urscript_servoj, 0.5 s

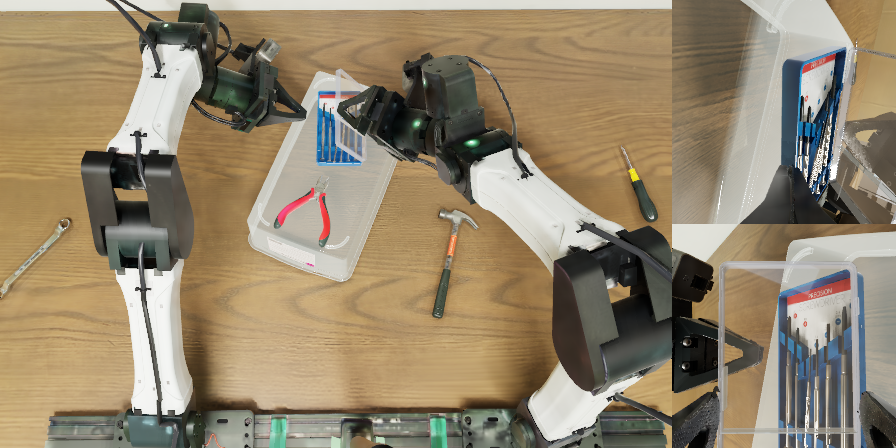R joints 21 106 71 -3 -29 49, 445 -4 157, 47 69 -55, -3 -62 -79, 69. L joints -4 139 123 -71 59 -4, 471 87 129, -2 -85 -52, 2 -52 85, 0. Camera 26 35 898, 32 -1 -95, -1 -100 0
servoj([0.3606, 1.8428, 1.2345, -0.0558, -0.5074, 0.8579]) # right
rq_move(67) # right
servoj([-0.0641, 2.4324, 2.1425, -1.2360, 1.0247, -0.0668]) # left
rq_move(255) # left

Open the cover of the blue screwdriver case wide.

servoj([0.3597, 1.8410, 1.2333, -0.0558, -0.4946, 0.8589]) # right
rq_move(84) # right
servoj([-0.0665, 2.3989, 2.1154, -1.2385, 1.0418, -0.0558]) # left
